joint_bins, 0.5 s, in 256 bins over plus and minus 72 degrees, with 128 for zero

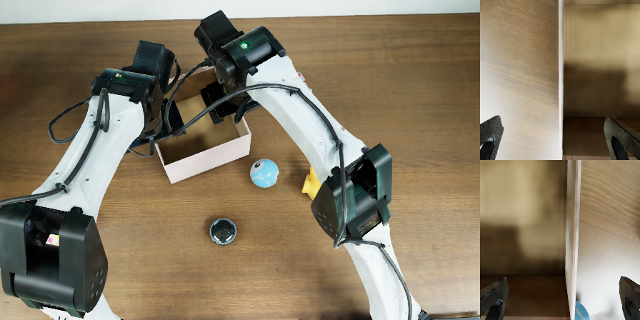R joints 33 138 138 -78 4 10, 440 19 135, 21 7 -97, 36 -93 2, 79. L joints -14 105 87 -61 -9 -33, 383 185 135, 21 11 -97, 35 -94 -3, 78. Camera 21 36 895, 37 -3 -93, -4 -100 1

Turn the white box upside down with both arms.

128 128 128 128 128 128 213 128 128 128 128 128 128 211
